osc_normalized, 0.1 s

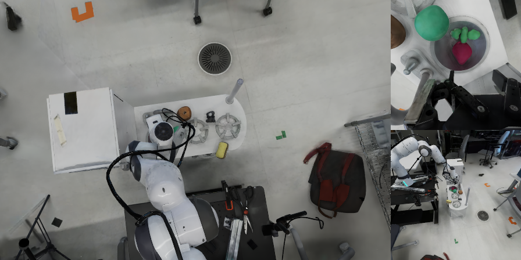R 610 179 110, 1 22 -98, -88 47 9, 72. Camera 496 -5 1439, 10 0 -99, -10 -99 -1

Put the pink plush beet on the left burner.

[-0.001, 0.008, -0.055, 0.000, 0.000, 0.000, -0.64]
